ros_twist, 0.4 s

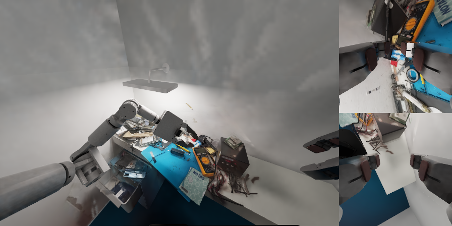R 264 -511 269, 33 -2 -94, 63 -74 23, 101. L 507 -168 104, 4 -79 -61, -45 53 -72, 44. Base. Camera 53 -1 580, 87 -1 -50, 0 -100 0

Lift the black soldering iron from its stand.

right_twist: {linear: {x: 0.000, y: 0.000, z: 0.000}, angular: {x: 0.00, y: 0.00, z: 0.00}}
right_gripper: {position: 0.101}
left_twist: {linear: {x: 0.004, y: -0.036, z: 0.001}, angular: {x: -0.06, y: -0.12, z: -0.08}}
left_gripper: {position: 0.045}
cmd_vel: {linear: {x: 0.000, y: 0.000}, angular: {z: 0.000}}
